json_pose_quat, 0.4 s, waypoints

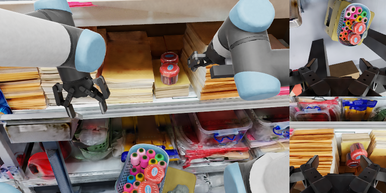R 392 -191 206, 58 -3 -81, 4 100 -1, 85. L 307 175 144, -29 -16 -94, -17 -96 22, 85. Camera -204 88 625, 75 -11 -65, -14 -99 0
{"right": {"position": [0.392, -0.191, 0.206], "rotation": [0.305, 0.020, 0.952, -0.011], "gripper": 0.085}, "left": {"position": [0.307, 0.175, 0.144], "rotation": [0.096, 0.981, -0.100, -0.139], "gripper": 0.085}}

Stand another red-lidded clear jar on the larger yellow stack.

{"right": {"position": [0.347, -0.262, 0.253], "rotation": [0.243, 0.021, 0.970, -0.007]}, "left": {"position": [0.284, 0.071, 0.018], "rotation": [0.118, 0.951, 0.096, -0.270]}}
